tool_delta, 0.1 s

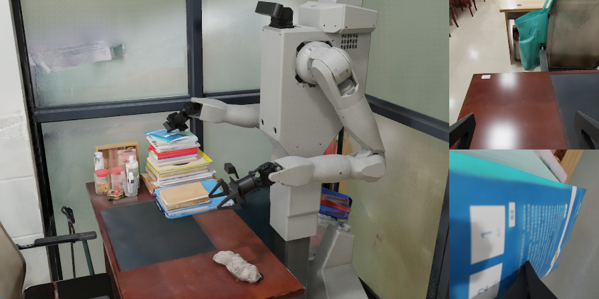R -282 731 2274, -61 71 36, -61 -71 36, 0. L -30 723 1464, -88 36 -32, -34 1 94, 89. Camera 1004, 0 34 94, 100 0 0

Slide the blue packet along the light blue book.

R513482488504501499500 L500500500
